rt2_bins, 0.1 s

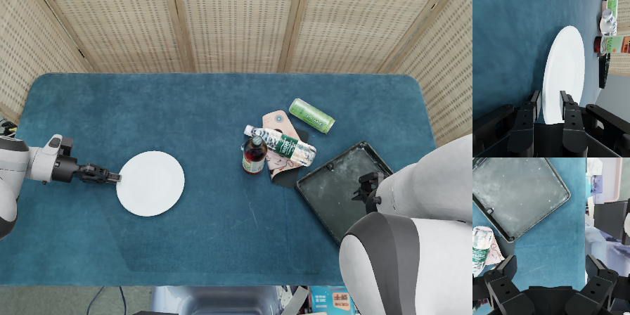R 335 -246 312, 0 2 -100, -100 0 0, 85. L 466 367 29, 0 -87 -50, 1 -50 87, 25. Camera 235 -14 867, 36 2 -93, 7 -100 1

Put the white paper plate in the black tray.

0 128 128 128 128 128 128 0 128 126 128 128 128 128 179
